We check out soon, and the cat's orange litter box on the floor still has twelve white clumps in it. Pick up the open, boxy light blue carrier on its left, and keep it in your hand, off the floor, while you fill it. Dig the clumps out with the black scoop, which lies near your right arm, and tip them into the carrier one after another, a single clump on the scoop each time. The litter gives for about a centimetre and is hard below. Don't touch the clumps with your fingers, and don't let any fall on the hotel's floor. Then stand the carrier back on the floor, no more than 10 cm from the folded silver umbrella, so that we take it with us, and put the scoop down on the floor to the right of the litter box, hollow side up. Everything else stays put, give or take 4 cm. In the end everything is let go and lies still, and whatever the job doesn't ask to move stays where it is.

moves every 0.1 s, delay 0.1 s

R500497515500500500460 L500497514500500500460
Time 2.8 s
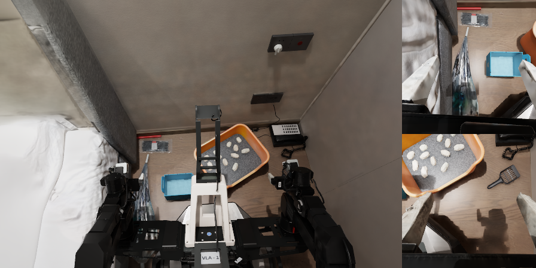C563 R584744326498575566600501503101 L422740325497569572600501504101

R500495529499500500460 L500495527500500500460
R501497535497500500461 L499496533498500500460
R501501522496500500480 L499499521498500500468
R497506522496499501492 L498501522499500500481
R499508530 L499503529499500500494
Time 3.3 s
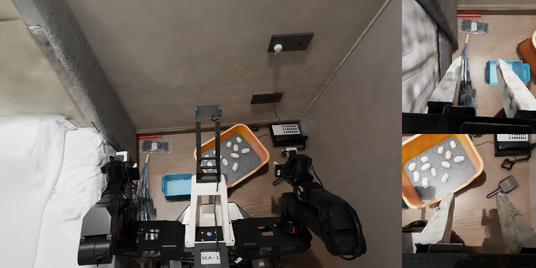C563 R584740340497573568600501503048 L421737338496568573600501504037

R500511535497500499500 L499508533
R501512522496500499500 L505507523498502498500
R505519518494505501500 L510517515494503495500
R509526519492511502500 L507526514491501496500
R511534518490513503500 L508535513489502495500
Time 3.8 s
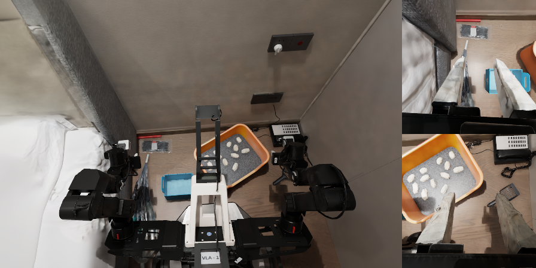C563 R585745354502575566600502495048 L421743350497573568600499505037

R510536516491512503500 L510537510489502495500
R513538513491512502500 L508538506489501496500
R513539511491511501500 L510538504489501495500
R514540509492511501500 L510537502489501496500
R514540508493511501500 L511537501490502496500
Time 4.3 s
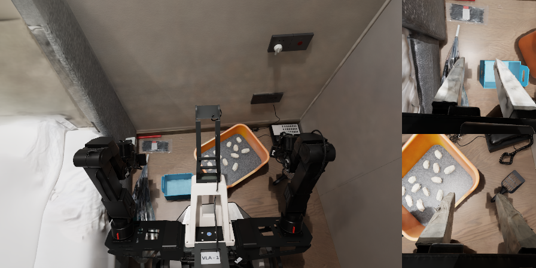C563 R590760362509581558597506475048 L425761354504583555600492504037

R516540505493511501500 L512537500491502496500
R516540504493511501500 L512538498491501496500
R516540502493511501500 L512537497491501496500
R516540501494510501500 L512536495491501497500
R516540500495510500500 L512536494492501497500
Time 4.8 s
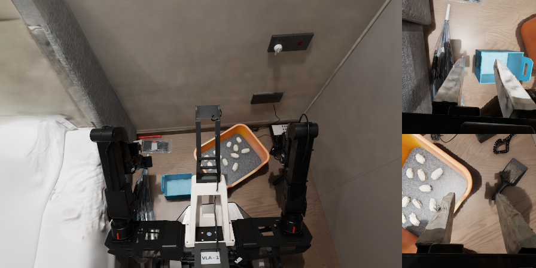C563 R597776366517585550590507458048 L429778354510590543599487505037

R516540498495510500500 L512536493492502497500
R516540497495509500500 L511536491492502497500
R517539496495509500500 L512535491493501497500
R517539495495509500500 L512535489493501497500
R516539494496509500500 L512535487493501498500
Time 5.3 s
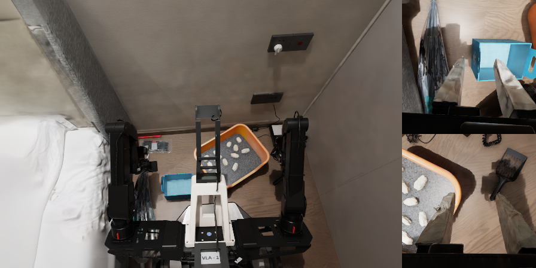C563 R604793367524587542583505444048 L434795351514594532598483506037

R516539493497508500500 L511534486493501498500
R516539491496508500500 L512534486493501498500
R517539490496508500500 L511533485494501498500
R517538490497508500500 L511533484494502498500
R517538489497508500500 L508520489496501498500
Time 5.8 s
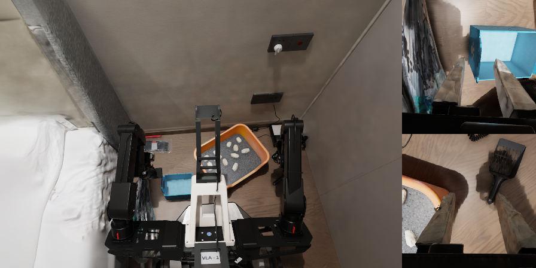C563 R611809366528589537574504433048 L438812344517596522598481507037

R517538488496508500500 L505507496
R516537488497507500500 L503500500
R516537487497507500500 L503500500
R516538484497508500500 L503499500
R517537484497507500500 L503499500
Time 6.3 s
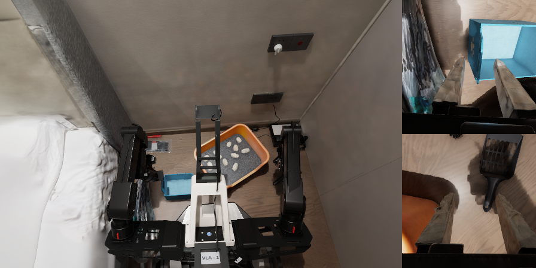C563 R618825364532589532565504424048 L439814343518596520598480507037

R516534483496506500500
R513529485497506500500
R510524488498505499500
R506516491498503499500
R505513491498502500500
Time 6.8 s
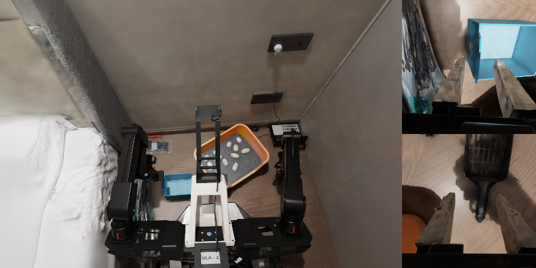C563 R624837359535590527559502419048 L439814343518596520598480507037

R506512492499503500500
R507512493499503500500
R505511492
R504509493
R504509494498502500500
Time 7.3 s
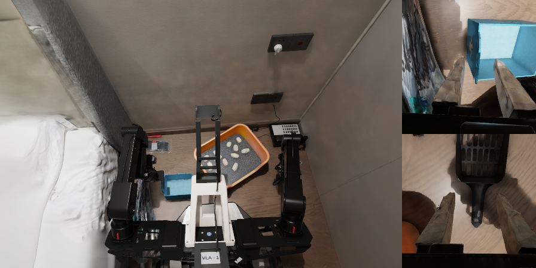C563 R626841358536590526557501418048 L439814343518596520598480507037

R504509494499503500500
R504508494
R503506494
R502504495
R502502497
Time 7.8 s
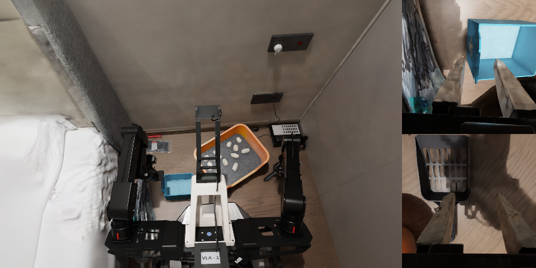C563 R627843357536590525555501417048 L439814344518596521598480507037

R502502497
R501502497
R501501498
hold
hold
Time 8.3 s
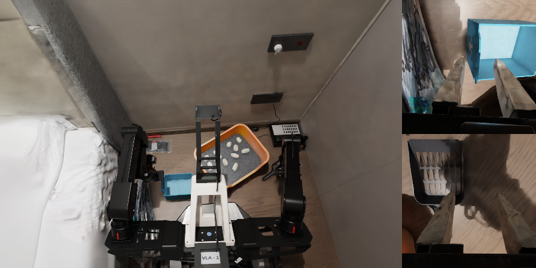C563 R627844357536590525555501417048 L439814344518596521598480507037

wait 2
R487505503500496500516 L503511497
R474510506500492499516 L506521494
R463514507500490500509 L506526491
R462514507500490501500 L505524492
R476509504500493501500 L503515496
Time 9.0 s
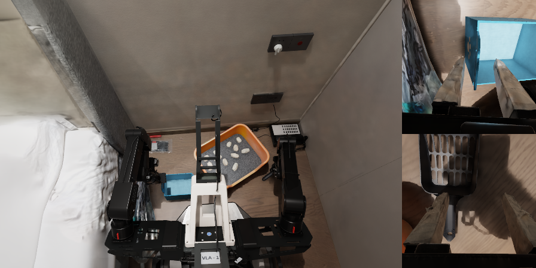C563 R617848359535590528563500422064 L442821342519596521598479506037

R482512502500496500500 L502513496
R485515501500497499500 L501514497
R483516499500496500500 L501514497
R487515497 L501511496
R493513496 L501508498
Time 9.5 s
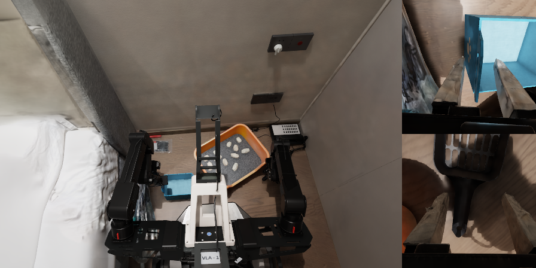C563 R611854359533589531567500426064 L443827341519596520598479506037

R495511497 L501507498
R495509497 L500506498
R495508497 L500506497
R495508497 L500505498
R494510495 L500505498
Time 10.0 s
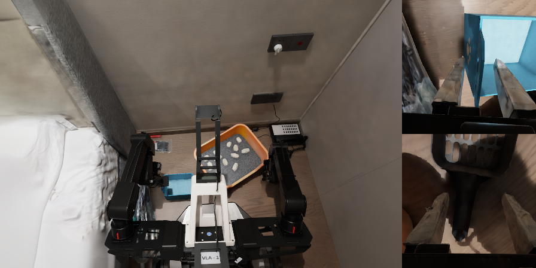C563 R610856360534588533567502426064 L444830340519596520598479506037

R493512493 L500505498
R493512492497499501460 L500504498499500501464
R500500500500500500460 L500500500500500500464
R500500500500500500460 L500500500500500500479
R499501498499500500470 L499501498
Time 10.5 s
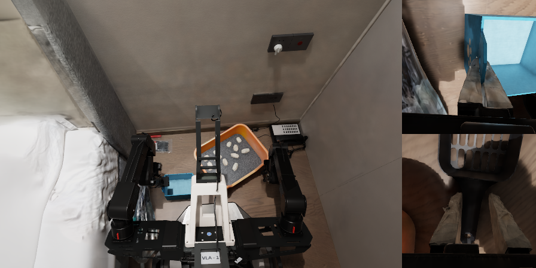C563 R611857361535587535567503426024 L444831340519596521598479506003

R498501498499500500477 L499501498
R499501498499500500477
R501501496498493500477
R502501493497487501490
R502501492498492501490
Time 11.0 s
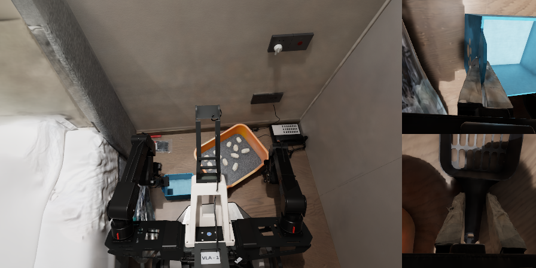C563 R610857361531587538574503433024 L444831340519596521598479506003

R504501491498493500490
R502501491497488500490
R502501491497491500490
R503501491497491501490
R502501491497488501490
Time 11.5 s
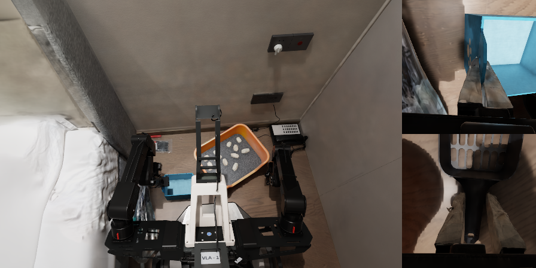C563 R612857359524588540584501445023 L444831340519596521598479506003

R504501491498492500490
R502501493498497500524
R500501496499499500524
R499500497499499500519
R499500498
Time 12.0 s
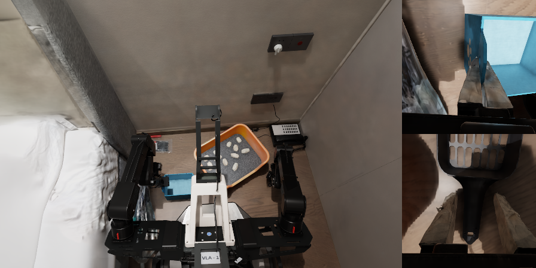C563 R613857357522589540587500451046 L444831340519596521598479506003

hold
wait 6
R498502498500502500500
R496504496500503500500
R496505495501504500500
R494506495501503500500
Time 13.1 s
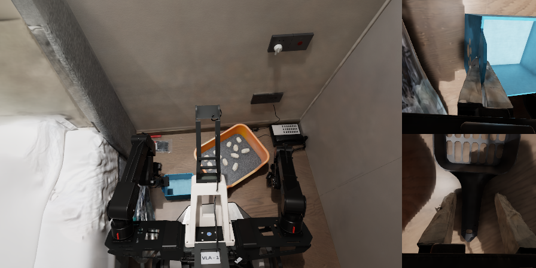C563 R612858355523589538586500449046 L444831340519596521598479506003

R495506496501503500500
R495505496501504500500
R496503497501502500460
R497502499500500500460
R499501501500500500469
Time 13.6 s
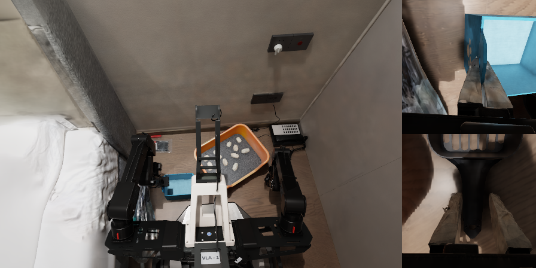C563 R611859353524589538584500446023 L444831340519596521598479506003

R499501501500501500478
R499500502501500500478
R499500502501500500478
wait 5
R501477501497499502490 L501476504500504500498
R502453502494498504490 L502452508500508500498
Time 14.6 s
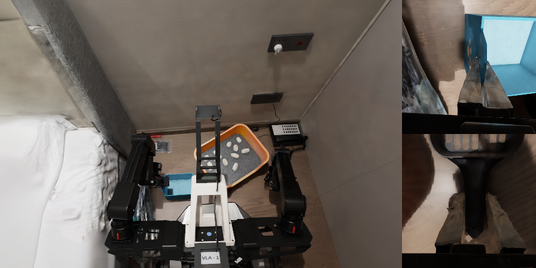C563 R609858352522591536584501446023 L444829340519596519598480505003

R506436509495496503490 L504437514501509500498
R509431515498493501490 L505437515502509500498
R507431511499490500490 L505438512501509500498
R507432509499489500490 L505439512501509499498
R505436508499488500490 L507444516501509499498
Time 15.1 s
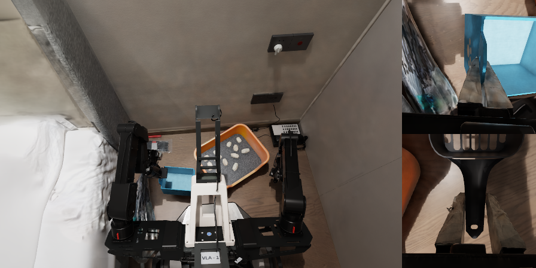C563 R610829353513594531592501460023 L446799346522596516597480489003

R504440507500488499490 L508450518502508499498
R499448502499487498490 L512459525503507499498
R496455499498486498490 L513466527503506499498
R490466495496486499490 L516477530502506499498
R488472493496486498490 L517485531501505499498
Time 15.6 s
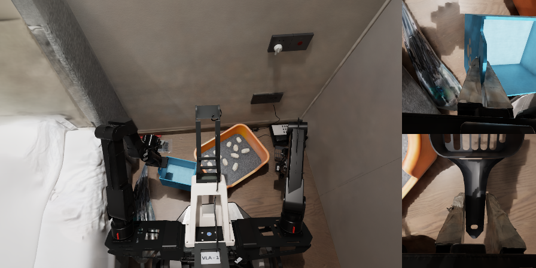C563 R608807352507596528599498484023 L450782354523596512595480477003

R483480490495484497490 L519492535502504499498
R480486488494483497490 L519497534502504500498
R477490487493483498490 L512500521501503500498
R477491488493482498490 L506500508
R476491490493482497490
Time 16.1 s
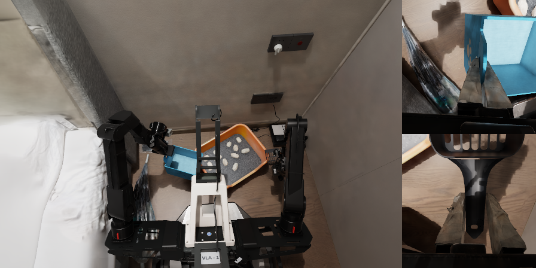C563 R599801346505598518599493515023 L456780366524596513594480472003

R476491492493482497490
R475490494493481498490
R475490496494481498490
R473490500494481498490
R472491501494481498490
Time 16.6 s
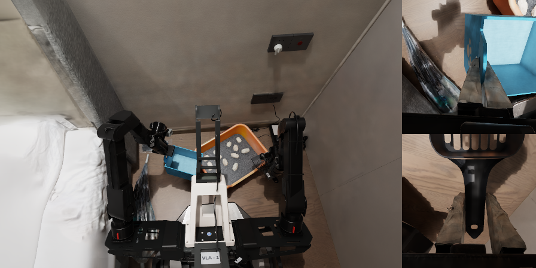C563 R588798341508600505588491546023 L456780366524596512594480472003

R471491504494481498490
R470492503494481499490
R468492505494481499490
R467492505494482498490
R466494506494482499490
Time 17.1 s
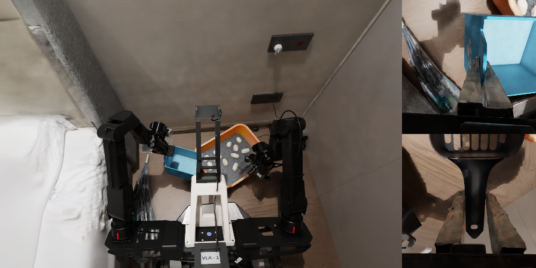C563 R574795341513599495569494572023 L456780366524596512594480472003

R466497505494483499490
R470504504495486499490
R473510502495488499490
R482518500496491499490
R487524499497493499490
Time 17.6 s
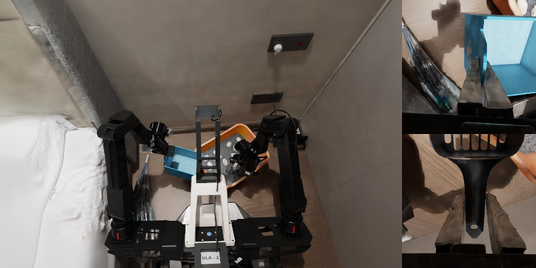C563 R560797343516598491551499586023 L456780366524596512594480472003

R495528497498496499490
R498528498
R502524497
R503515498
R503512498
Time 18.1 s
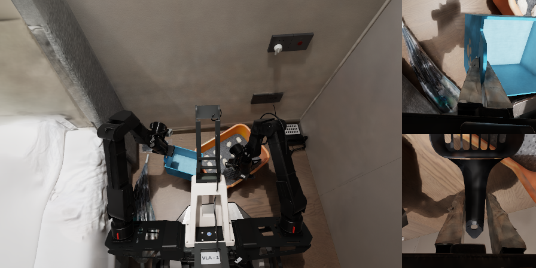C563 R558808342518598490548500588023 L456780366524596512594480472003

R502512500
R502512501
R502510499
R502509499
R502509500
